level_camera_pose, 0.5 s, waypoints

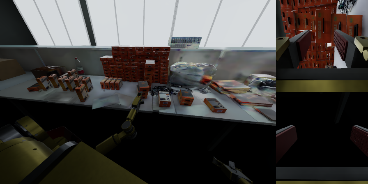R 629 809 268, 33 67 66, 90 0 -45, 83. L 28 465 668, 29 0 96, 1 100 0, 40. Base. Head 25 33. Camera 587, 0 55 84, 100 1 0
R657702317533567566590500455083 L507616417529500596501600500040 B500500500 E500500

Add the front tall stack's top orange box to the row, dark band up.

L509617420523500597500600500030
